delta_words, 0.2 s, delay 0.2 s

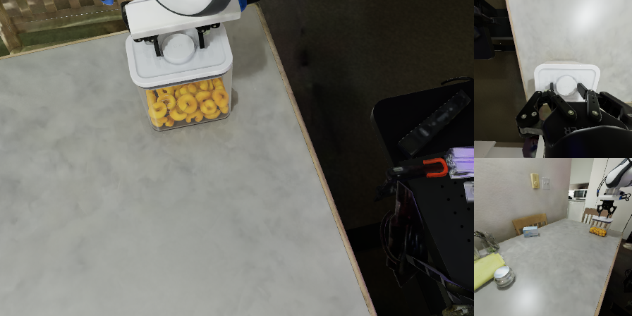R -90 645 515, 1 100 0, -98 1 -22, 64. Camera 819, 0 90 44, 100 0 0

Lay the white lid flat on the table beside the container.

R near 1 tipaway 0 close 5
